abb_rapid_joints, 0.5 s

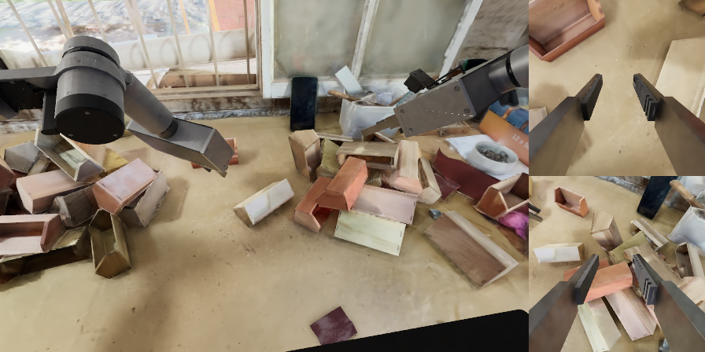R joints 41 39 -4 -111 99 70 37, 498 -260 205, 61 33 -72, 48 -88 0, 36. L joints -29 84 9 -90 -98 64 -50, 564 40 86, 38 -30 -87, -59 -81 2, 33. Torso joints 648. Base. Head -9 43. Camera 143 -7 446, 73 -10 -68, -15 -99 -1
T_ROB_R: MoveAbsJ [41.1,39.2,-3.6,-111.3,99.2,70.1,37.0], vmax, fine, tool0;
T_ROB_R: g_MoveTo 35.7;
T_ROB_L: MoveAbsJ [-29.3,83.9,8.8,-89.7,-98.0,64.5,-50.3], vmax, fine, tool0;
T_ROB_L: g_MoveTo 32.8;
Set_torso [648.2];
Set_base [0.0,0.0,0.0];
Set_head [-8.6,42.9];

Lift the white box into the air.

T_ROB_R: g_MoveTo 34.1;
T_ROB_L: MoveAbsJ [-28.2,85.4,5.6,-89.3,-108.2,58.4,-30.8], vmax, fine, tool0;
T_ROB_L: g_MoveTo 33.5;
Set_head [-8.6,42.8];
